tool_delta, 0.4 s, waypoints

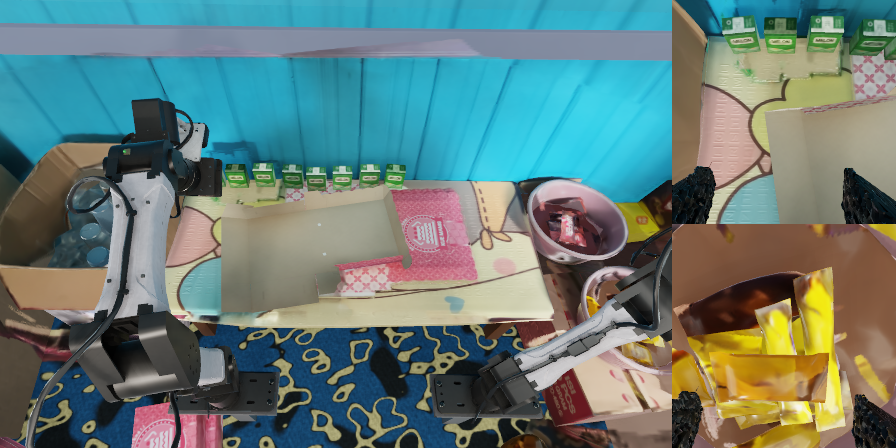R 683 778 308, 1 100 0, 91 -1 -42, 75. L -252 590 487, 0 82 57, 100 0 -1, 64. Camera 854, 1 83 55, 100 -1 0

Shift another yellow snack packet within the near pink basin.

R496496523502499500501 L500500500500500500499
